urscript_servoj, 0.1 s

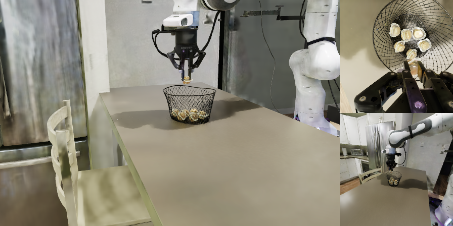R joints -7 -1 8 -113 -2 111 -79, 548 2 167, -2 -3 -100, -99 15 1, 19. Camera 924 1014 334, -29 -92 -27, -95 30 -1
servoj([-0.1299, -0.0172, 0.1438, -1.9717, -0.0292, 1.9436, -1.3771])
rq_move(200)

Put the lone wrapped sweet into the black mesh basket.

servoj([-0.1280, -0.0776, 0.1438, -2.0478, 0.0101, 1.9755, -1.4070])
